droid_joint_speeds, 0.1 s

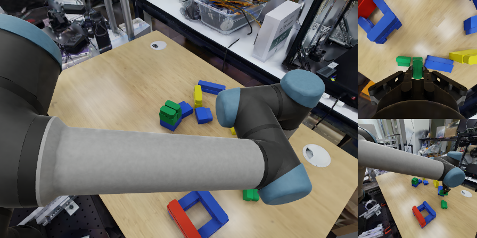R joints -206 -54 73 -109 -90 -167, 704 -194 115, 0 0 -100, 63 77 0, 23. Camera 349 -300 671, 35 51 -79, 82 -57 0

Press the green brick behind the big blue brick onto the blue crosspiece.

[-0.14, -0.45, 0.72, -0.27, 0.00, 0.93, 1.00]
